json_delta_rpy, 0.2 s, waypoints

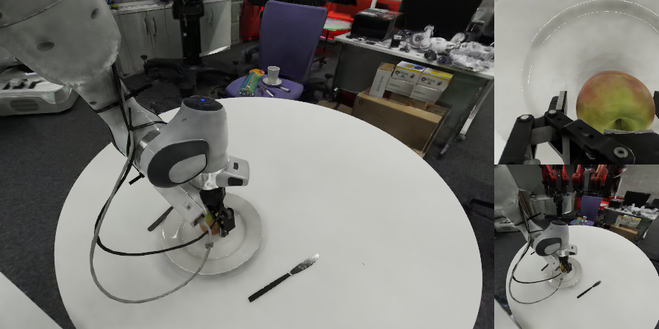R 494 -166 32, 0 1 -100, 27 96 1, 88. Camera 164 -444 584, 68 37 -64, 50 -87 2

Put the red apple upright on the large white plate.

{"arm": {"position": {"x": -0.1, "y": 0.3, "z": 5.1}, "rotation": {"roll": -0.4, "pitch": -0.4, "yaw": -0.3}}}
